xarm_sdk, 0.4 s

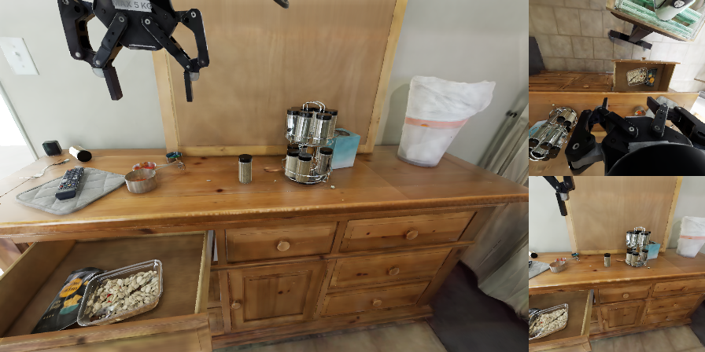R 394 -155 313, 9 4 -100, -27 96 2, 88. Camera 98 -328 369, 88 5 -48, 8 -100 5
arm.set_servo_cartesian([393.5, -155.5, 313.5, 179.1, 5.4, -164.1])
arm.set_gripper_position(850)

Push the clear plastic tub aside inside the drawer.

arm.set_servo_cartesian([420.1, -128.8, 248.6, 180.0, 3.7, -164.5])
